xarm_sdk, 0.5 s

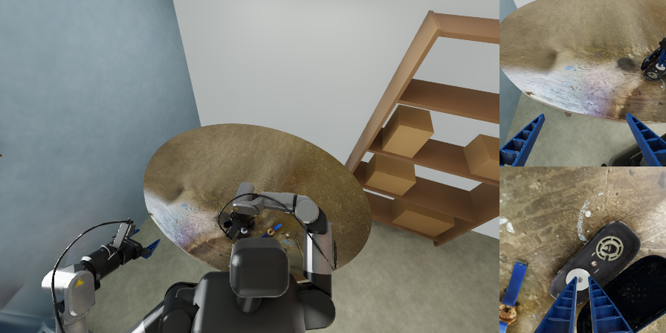R 347 24 31, -6 3 -100, 49 87 0, 14. L 242 405 213, 73 -33 -60, -40 -92 2, 101. Camera -84 -2 1039, 64 -1 -77, -2 -100 0
right.set_servo_cartesian([347.0, 24.1, 31.3, 180.0, -3.9, 150.8])
right.set_gripper_position(119)
left.set_servo_cartesian([242.5, 404.8, 212.7, 178.1, -53.3, -22.1])
left.set_gripper_position(850)

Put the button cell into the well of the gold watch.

right.set_servo_cartesian([339.6, 46.6, 30.8, 179.9, -4.1, 151.1])
right.set_gripper_position(126)
